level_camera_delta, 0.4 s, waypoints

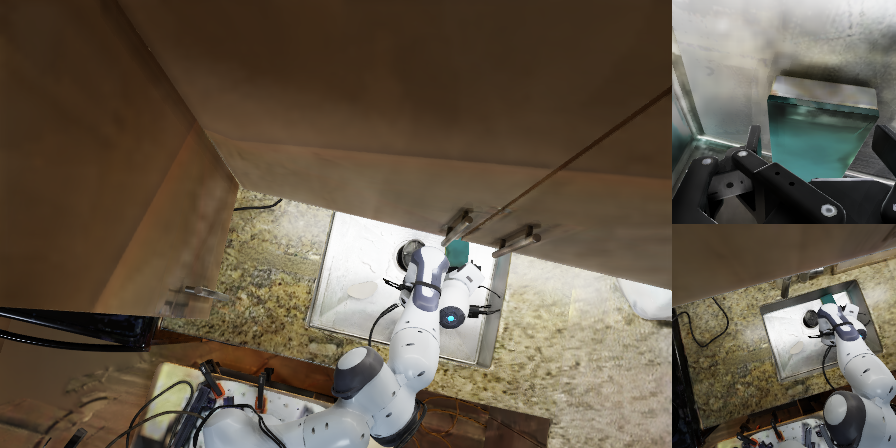R 364 1737 199, 23 83 51, -97 21 10, 83. Camera 1761, 0 98 18, 100 0 0

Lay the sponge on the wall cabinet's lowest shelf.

R500499500500500500497
